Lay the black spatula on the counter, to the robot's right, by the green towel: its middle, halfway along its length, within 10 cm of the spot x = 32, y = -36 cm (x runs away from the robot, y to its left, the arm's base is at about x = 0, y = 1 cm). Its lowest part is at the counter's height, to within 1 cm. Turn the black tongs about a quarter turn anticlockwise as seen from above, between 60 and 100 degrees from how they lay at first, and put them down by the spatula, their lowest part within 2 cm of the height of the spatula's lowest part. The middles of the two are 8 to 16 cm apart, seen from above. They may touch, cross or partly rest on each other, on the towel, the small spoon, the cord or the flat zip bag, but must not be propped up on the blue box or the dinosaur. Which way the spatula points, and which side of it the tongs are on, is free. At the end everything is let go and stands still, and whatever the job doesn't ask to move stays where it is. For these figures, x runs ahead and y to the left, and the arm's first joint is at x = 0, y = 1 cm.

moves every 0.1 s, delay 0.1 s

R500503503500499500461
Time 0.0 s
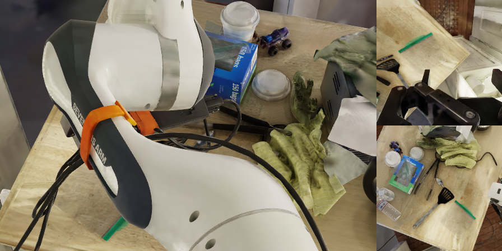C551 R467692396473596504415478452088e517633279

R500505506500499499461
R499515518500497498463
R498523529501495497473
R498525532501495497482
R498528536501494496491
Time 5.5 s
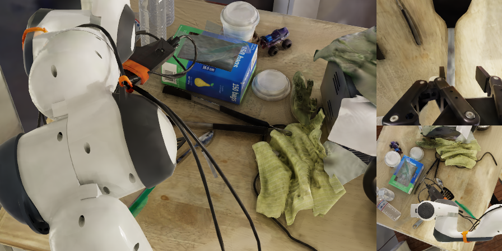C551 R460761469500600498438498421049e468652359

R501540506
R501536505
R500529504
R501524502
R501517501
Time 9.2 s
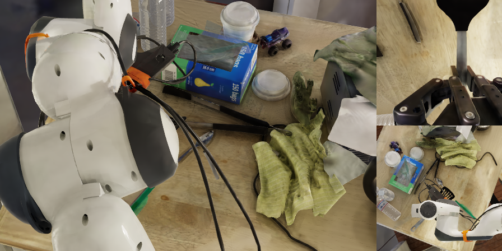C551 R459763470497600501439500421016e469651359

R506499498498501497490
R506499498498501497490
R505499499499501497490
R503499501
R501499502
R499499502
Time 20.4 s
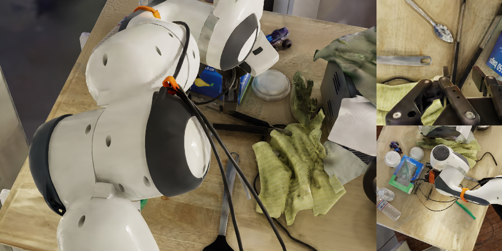C551 R519754467500600503505497600039e478648359

R495505510497507500500
R494505508497505500500
R494505506497503500500
R493505505497503500500
R493505504497502500500
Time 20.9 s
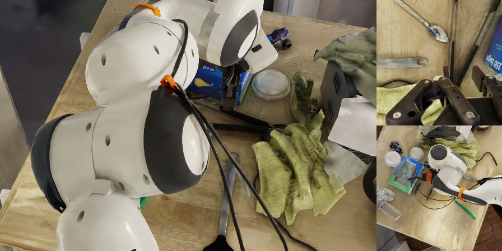C551 R520754469500600503511497599039e478650361

R493505504497502500500
R495504504
R497503503
R499502502
hold
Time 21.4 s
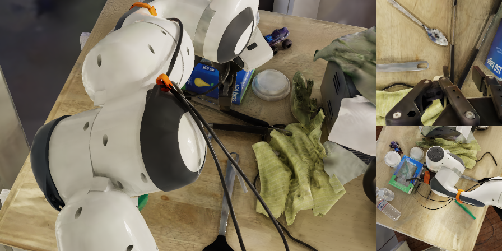C551 R518755470500600500512500599039e477651362

hold
R501498499
R500498498
R499498498
R499499498
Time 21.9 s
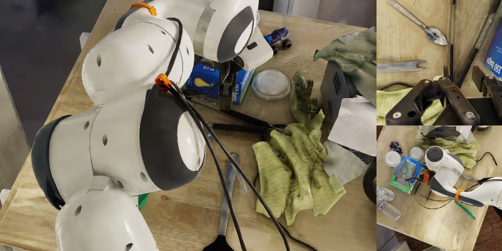C551 R518755470501600500513500599039e477653363

R498499498
R499499498
R499499498
R499511499
R499524499
R500538501
R502550505
R505547507
R507546507
R507544506
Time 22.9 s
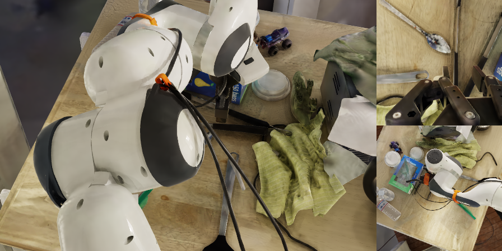C551 R517767469499600498514502599039e477656366

R506537505
R505531504
R505523502
R504517501
R504511501
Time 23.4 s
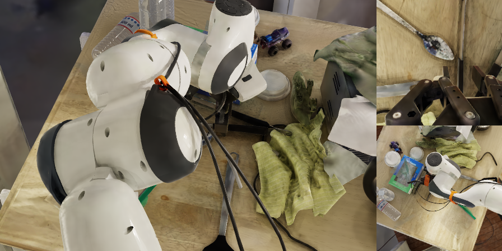C551 R517778469499600498514502599039e476661370

R504508502
R504506502
R504506502
R504506502
R504506502
R504506501501499499461
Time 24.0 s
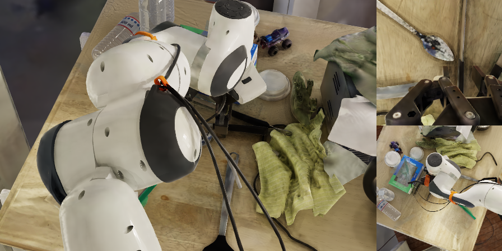C551 R517779469500600499514501599039e476662370

R503504500501499499461
R502503500500500500464
R500501500500500500474
R500500501500500500483
R499499501500500500492
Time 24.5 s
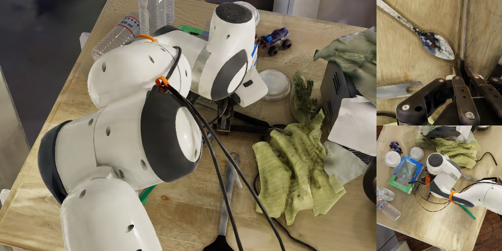C551 R518780469500600500513500599007e476662370

R499499501500500500493
R499499501500500500493
R499499501500500500493
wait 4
R500495501
R500490501
R500475500
R500460499
R501450496
R501445493
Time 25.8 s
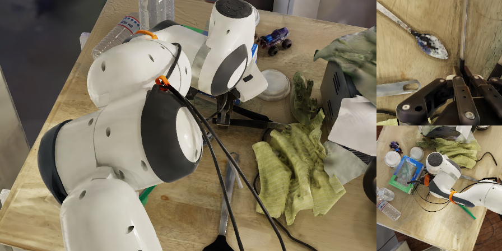C551 R518776472500600502512498599007e477661370

R501456490
R501469489497501499493
R501483488496501498493
R502492488496502498493
R502496488496502498493
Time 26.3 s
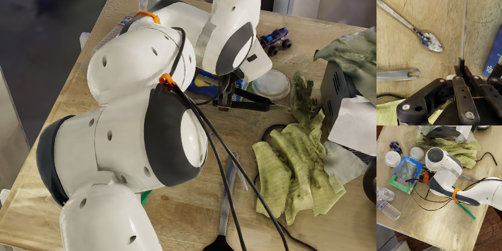C551 R518763473498600503511497599007e478655366

R503496489496502498493
R503496489496502497493
R503496489496502497493
R502496491497501498493
R501497494
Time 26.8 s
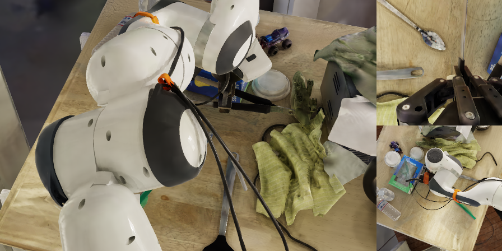C551 R518763471500600501512499599007e478655366

R500497496
R500498497
R500499498
hold
hold
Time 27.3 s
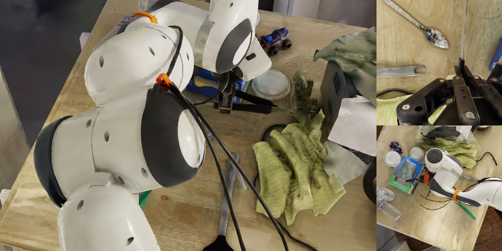C551 R518763470500600499513501599007e477655365

hold
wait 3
R499500499501498500493
R498500497501496500493
R495500489501490500493
R493500483501483500493
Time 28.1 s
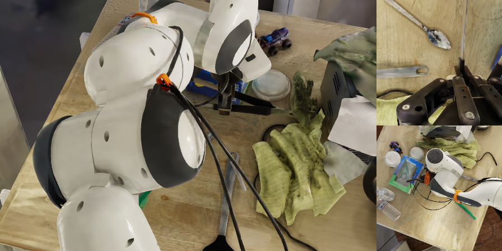C551 R518763469500600499511501599007e477654364

R490500476501477500493
R488499472502474500493
R487499469502472501493
R486498468502472501493
R486498468502471502493
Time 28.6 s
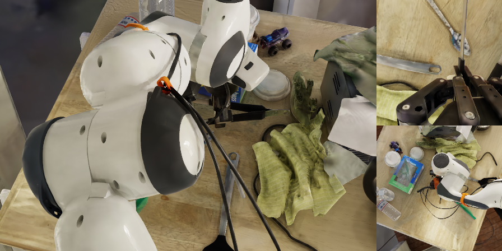C551 R515763459501600498483503599007e477648358

R486497468503471502493
R486497469503471502493
R487497469503471501493
R487496469503471501493
R487496470503471501493
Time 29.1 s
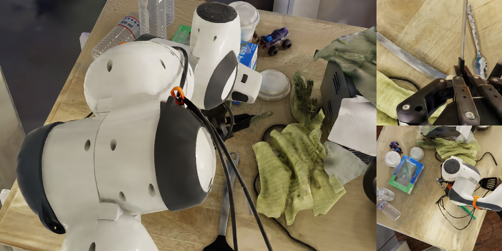C551 R509763446501600497446503584007e480639348

R488496470503471501493
R488496471503472501493
R489496471503472502493
R489495472503472502493
R490495474503473502493
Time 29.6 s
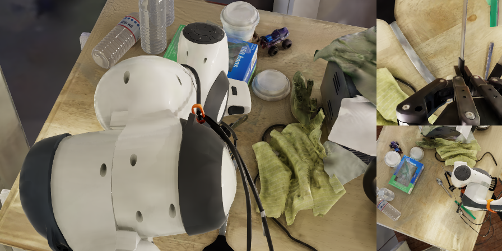C551 R504764434501600497422503562007e484633339

R491495476504475501493
R494504485504480501493
R496514492504485501493
R500523500503491501493
R503527506503496500493
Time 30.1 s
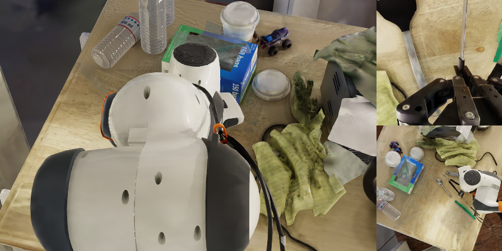C551 R500765425500600498408501538007e488630332

R505527511
R508526514
R510519515
R511517514
R510514514
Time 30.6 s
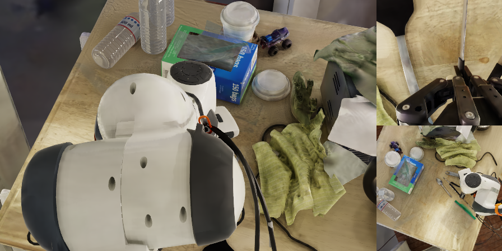C551 R499774423500600498406501535007e485632336

R509513513
R509513513
R509512513
R509512511
R509512510
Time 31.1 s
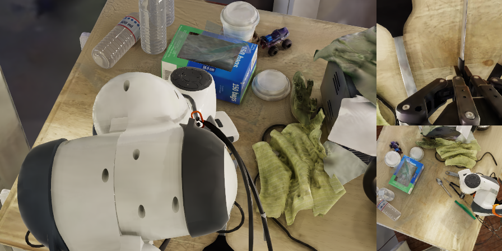C551 R499776423500600498406501535007e484633338

R509510510
R509508511
R509506512
R509504512503502500493
R509504512503502500493
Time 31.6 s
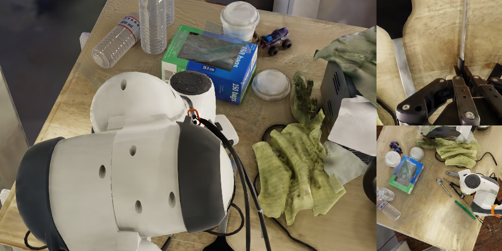C551 R499778423500600498406501535007e483634339

R509504512
R508504510502501500523
R505503508501500499523
R502501507500500499522
R500501505500500500513
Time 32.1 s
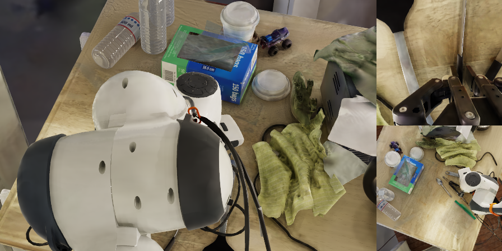C551 R501779425500600500407500536022e483634341

R499500502
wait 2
R500499498
R500499498
R499499498
R499499498
R499499498
R499499498
R499499498
R499499498
hold
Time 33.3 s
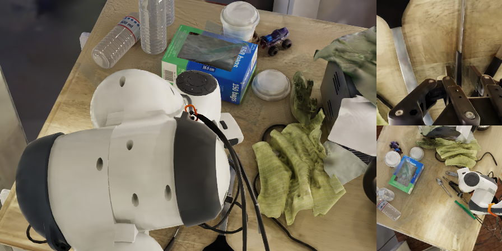C551 R501779426500600500407500536030e482635342

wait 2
R499493500
R500487500
R500468500
R501451499
R501436499
R499428498
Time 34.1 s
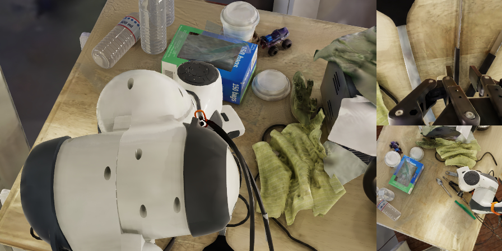C551 R502772426500600500406500535030e485632337

R498430497
R498435496
R499454496
R499471497
R501487498500502497500
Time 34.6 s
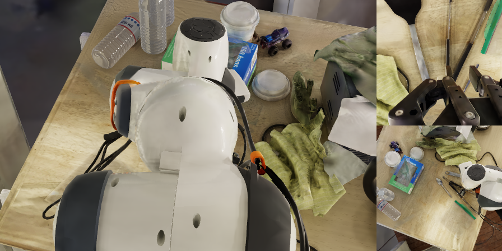C551 R501747426497600501406497535030e496627321

R502497499499502496500
R502502500499502496500
R502502500499501496500
R502502501499501496500
R502502501499501496500
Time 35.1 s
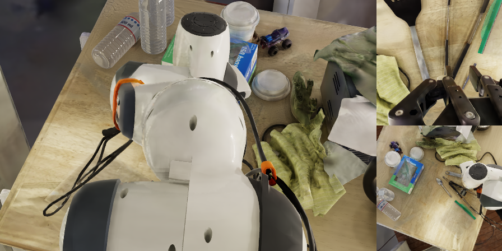C551 R501746425497600500406497535030e498626319

R502502501500501497500
R502502502
R503502502
R502501502
R502501502
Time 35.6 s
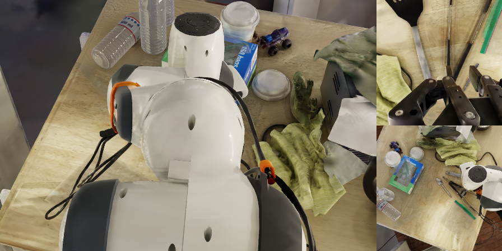C551 R501746425500600500407500536030e498626319

R501500502
R500500502
R500500502
hold
hold
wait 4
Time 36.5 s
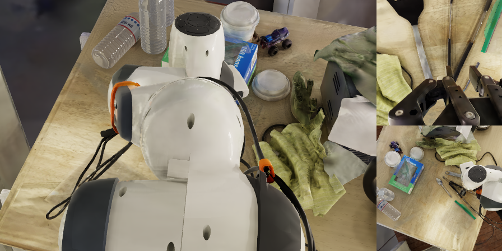C551 R501747426500600500407500536030e498626319

hold
hold
hold
hold
hold
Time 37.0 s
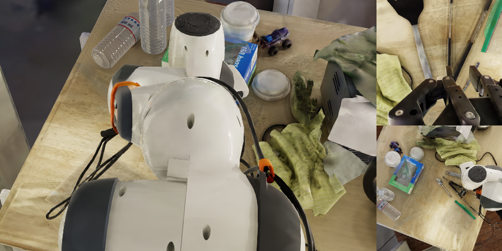C551 R501747426500600500407500536030e498626319

done
